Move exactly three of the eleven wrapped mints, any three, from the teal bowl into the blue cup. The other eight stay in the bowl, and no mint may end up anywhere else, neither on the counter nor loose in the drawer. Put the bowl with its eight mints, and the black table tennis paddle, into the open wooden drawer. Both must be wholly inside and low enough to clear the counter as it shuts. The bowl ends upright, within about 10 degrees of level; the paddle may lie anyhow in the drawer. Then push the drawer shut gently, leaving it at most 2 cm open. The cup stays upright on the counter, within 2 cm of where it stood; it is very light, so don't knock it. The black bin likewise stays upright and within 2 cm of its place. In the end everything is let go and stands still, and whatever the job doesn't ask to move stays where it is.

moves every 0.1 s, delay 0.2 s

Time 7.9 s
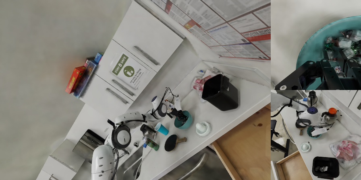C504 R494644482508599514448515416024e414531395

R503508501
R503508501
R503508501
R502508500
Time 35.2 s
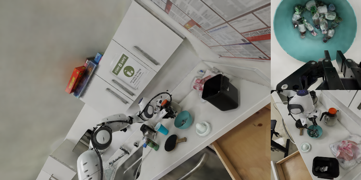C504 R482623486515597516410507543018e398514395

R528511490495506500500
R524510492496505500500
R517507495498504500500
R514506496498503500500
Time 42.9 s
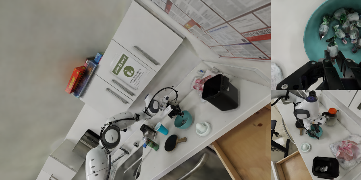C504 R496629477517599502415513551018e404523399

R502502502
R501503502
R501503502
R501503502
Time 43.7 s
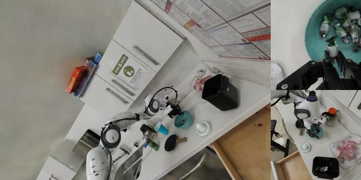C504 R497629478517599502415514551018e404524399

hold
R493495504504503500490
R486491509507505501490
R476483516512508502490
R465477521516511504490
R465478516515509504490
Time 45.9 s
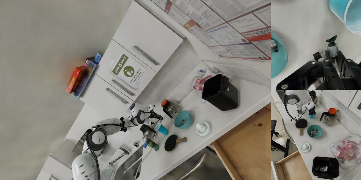C504 R455613510511593536456472585018e387509397

R471497508504513505490
R470498510503514505490
R468499512503514505490
R472511510499511505490
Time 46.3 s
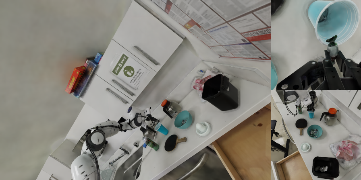C504 R445612516511592538469467589018e382509399

R481522505495508504490
R492526501493506504490
R500526499492504503490
R504522499492502502490
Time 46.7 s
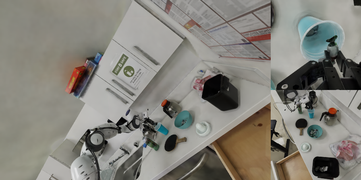C504 R436615520510593535480467592018e378510401

R504518500492501502490
R502515500493501502490
R501512501494501501490
R501509501496501501490
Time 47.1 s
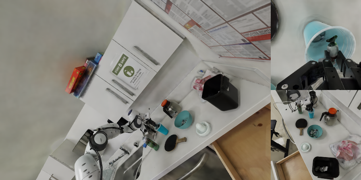C504 R436622519508596527483474595018e379514405

R501508500496500501490
R501509499495500501490
R501509499494500501490
R501508499494501501490
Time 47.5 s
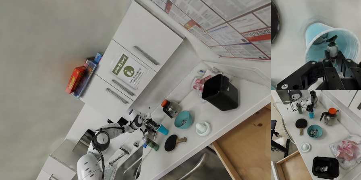C504 R436625520506597523483478596018e379517407

R501506500496501501490
R501504500
R501502500
hold
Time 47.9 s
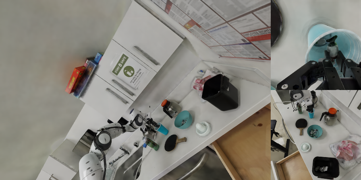C504 R436627519506598519484483597018e380520409

hold
hold
hold
hold
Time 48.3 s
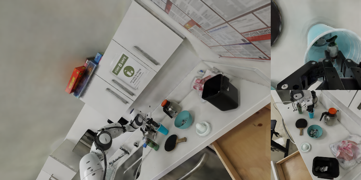C504 R436627520505598518484483597018e380520409

hold
hold
R500500500500500500514
R500500500500500500507
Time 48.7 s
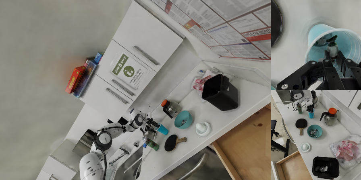C504 R436627519505598518484483597018e380520409

R500493500504500499507
R500487501508500498500
R500468501516500496500
R498452497522500495500
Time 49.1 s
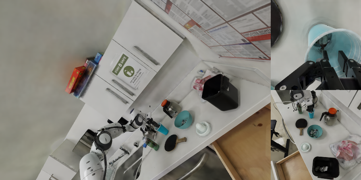C504 R436627520506598518484483597024e380520409

R497455477517505500500
R497464457509510504500
R497476453504510506500
R500487449501513507500
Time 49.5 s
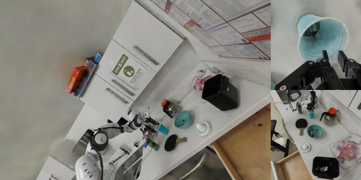C504 R439617521511594532487469594025e379514404

R501494447498516508500
R500498452498515508500
R500499450496516508500
R499498448495517509500
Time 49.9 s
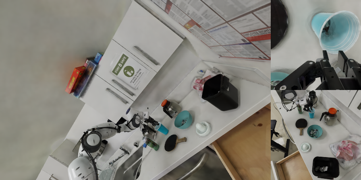C504 R442614509510595530501469595025e378506397

R497497453495515508500
R498496451495516508500
R499497449494517507500
R498497453495515506500
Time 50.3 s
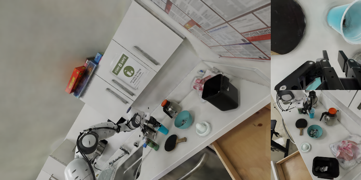C504 R445615497508597524519475595025e377503394

R498497451494515506500
R498497449494517506500
R497497454495515506500
R498497452495515505500
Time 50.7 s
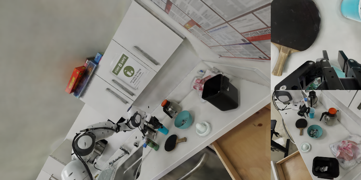C504 R447615485506599516536483592025e377500390

R498498450494517505500
R497498455494515505500
R496504456495515505500
R496511456495515504500
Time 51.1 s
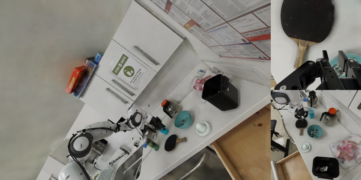C504 R450616473504600508552491585025e377498387

R496515459495514503500
R494524468496510503500
R492527478498506502500
R492529486499504502500
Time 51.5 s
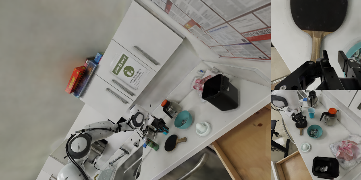C504 R452619462502600501565498576025e378497385

R495529492
R497526496502502500500
R497518499504502500500
R497515501504501500500
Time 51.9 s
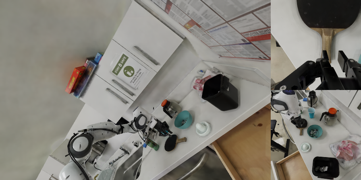C504 R451627456500600496568503573025e378498387

R496513502505501501500
R496512502505500501500
R496513502505500501500
R497513501504500501500
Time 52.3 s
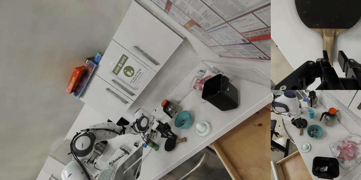C504 R451631456500600496569503572025e379500390

R497513501504499501500
R497512501504499500500
R497508502505499500500
R497506502505499500500
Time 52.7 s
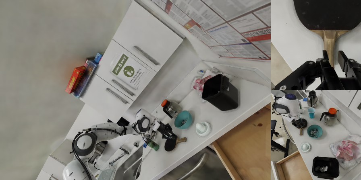C504 R451634456500600495569504572025e379501391

R497504502505499501500
R497503501505499501500
R497502501505499501500
R497502501505499501500
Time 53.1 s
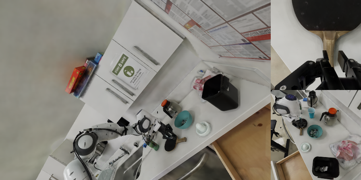C504 R451635456500600496570503572025e379502392

R497501499504498501500
R497500498
R497497499
R497496499
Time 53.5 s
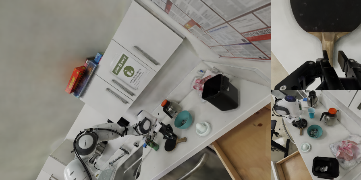C504 R451636457500600499569501572025e380502391

R497496500
R498497500
hold
hold
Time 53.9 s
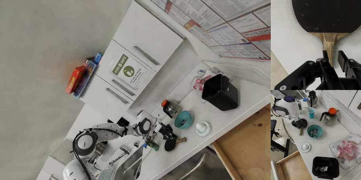C504 R450636457500600500568500573025e380501390

hold
hold
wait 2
R502510498499500500523
R503518497499500500523
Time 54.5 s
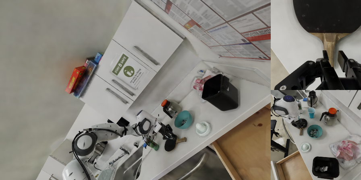C504 R450635456499600500568500573025e380501390

R504519497499501500521
R505522498499501499511
R506521499
R505520500
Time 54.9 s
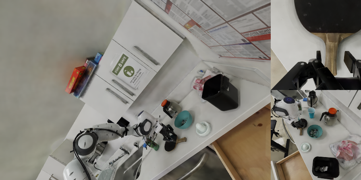C504 R450638455499600500569501573047e381502391

R505517501
R504515502
R504514502
R504514503
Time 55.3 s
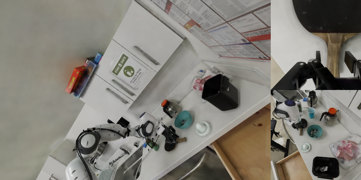C504 R450643454499600499569501572048e381504393

R504514503
R505512503
R505510503
R505507503
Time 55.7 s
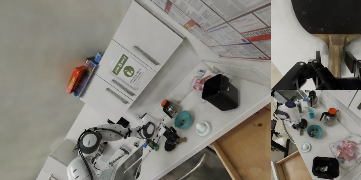C504 R450645454499600499569501572048e382505394

R505505504
R505505504
R504505504
R504504504
R504503503
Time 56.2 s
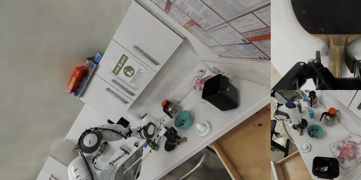C504 R450646454499600499569501572048e382505395

R503502503
R502501502
hold
hold
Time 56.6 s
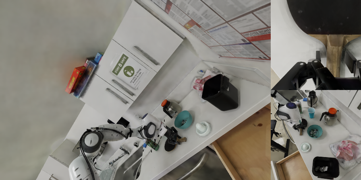C504 R451648455500600499569501572048e383506396

hold
R499499499
R499499499
R499499499
R499499499
R498499499
R498499499
R498499499500500500460
R499499499500500500460
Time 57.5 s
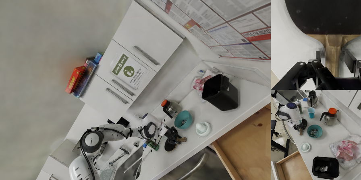C504 R452648455500600499569501572048e383507396

R499498499500500500460
R499498499500500500464
R499498499500500500474
R499498499500500500474
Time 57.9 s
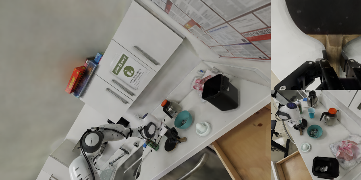C504 R451648455500600499569501572026e383507396

R499490499500500500474
R499483499
R499468499
R498455497
R497444495
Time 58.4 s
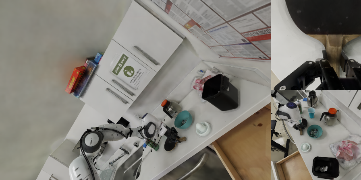C504 R452646456500600500569500572026e383506395

R495438494
R494454494
R493471493
R494488493
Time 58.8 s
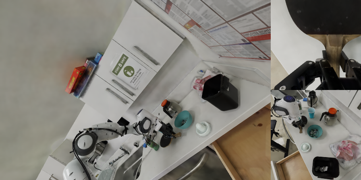C504 R453632457500600501568499574026e381501390

R495497492497502500490
R497499493497502500490
R497498495497502500490
R498497497
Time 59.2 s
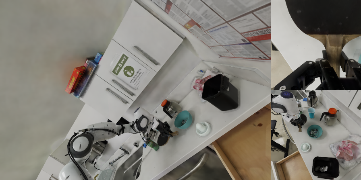C504 R452628456499600502568499573026e380498386

R499497499
R500497500
R501497500
R501498500
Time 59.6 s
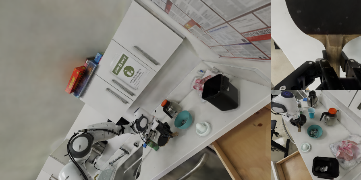C504 R451628455499600499569501572026e379498386

hold
hold
hold
hold
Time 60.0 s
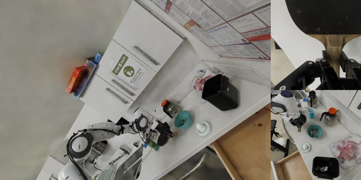C504 R451627455499600499569501572026e379497385

R506499492500495500490
R511497483500491500490
R517495471500485500490
R521493461501482500490
R520492460501482501490
R520491459502481501490
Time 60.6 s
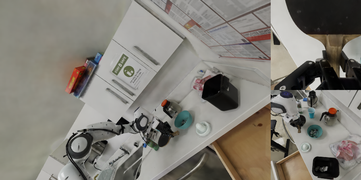C504 R454627451500600498563501577026e380497384

R520491459502479501490
R518493462502480501490
R520494462502479500490
R521495461502478500490
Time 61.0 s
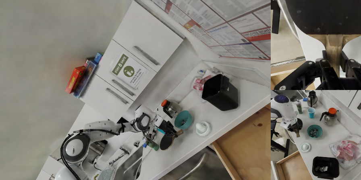C504 R461624438500600498549502587026e382494378

R520496465502479500490
R524498465502479500490
R527500465502478500490
R525501469501480500490
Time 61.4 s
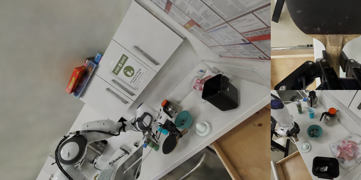C504 R468623427499600498532502595026e384493373

R528503469501480500490
R531504471501479499490
R530505475501480499490
R535508476501479499490
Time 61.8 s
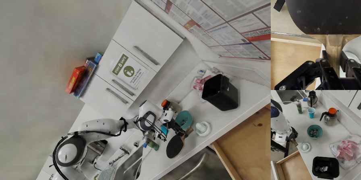C504 R475622417499600498513502599026e387492371

R540511477501478499490
R539513481501480500490
R542516482501480500490
R544518483501480500490
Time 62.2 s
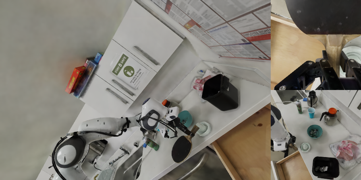C504 R483622407500600498493502600026e390493369

R542519485501481500490
R544520484501480501490
R545520483501479501490
R543520484501480501490
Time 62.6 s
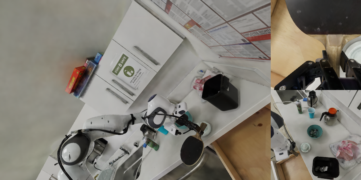C504 R493625399501600498475502597026e396496370

R543522484501480501490
R544525484501480501490
R542526485502480501490
R539535488502482501490
